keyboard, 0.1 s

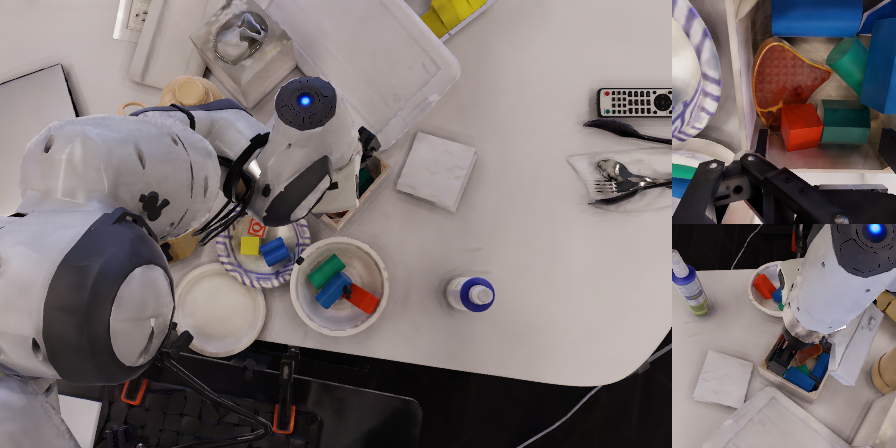R 18 1119 149, 14 98 -15, 65 2 76, 84. Camera 1177, 0 100 8, 100 0 0

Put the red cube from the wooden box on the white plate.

> f2 s1 x1
